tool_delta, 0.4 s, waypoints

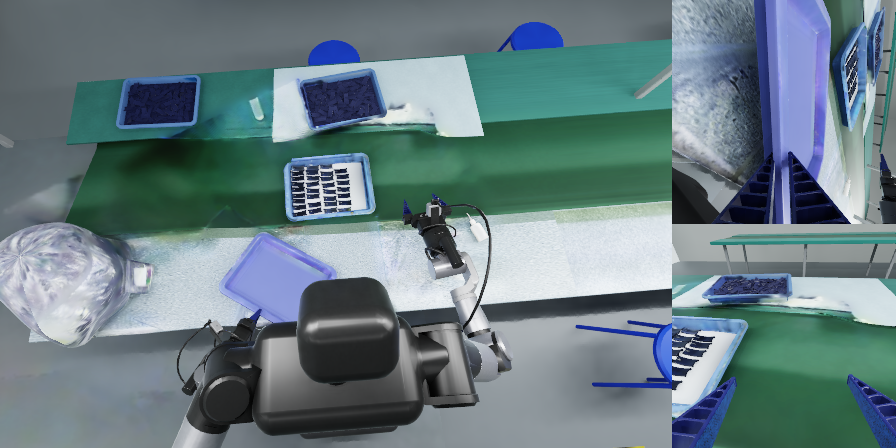R 291 1121 454, -21 28 94, 98 -1 22, 103. L -274 1179 61, 23 61 75, 29 -79 55, 15. Camera 1273, -1 95 31, 100 1 0

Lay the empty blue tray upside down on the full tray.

L567578489496474522485
